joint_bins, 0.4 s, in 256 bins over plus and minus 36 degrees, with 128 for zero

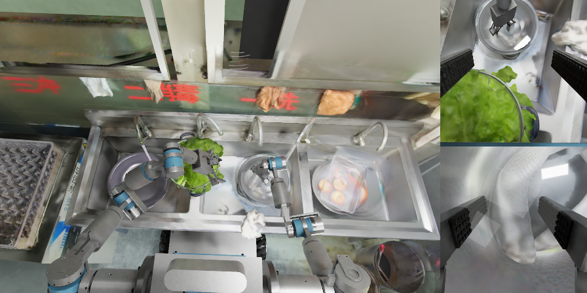R joints 138 -91 -102 -33 3 73 54, 547 -261 -191, 15 -7 -99, -70 -71 -5, 64. L joints -135 -97 144 -101 -43 97 3, 441 -35 203, 10 -49 -86, -98 -19 0, 92. Camera 70 -18 1277, 42 0 -91, 3 -100 2

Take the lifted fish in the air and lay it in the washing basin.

129 127 128 134 127 124 130 179 128 128 128 128 128 128 128 255
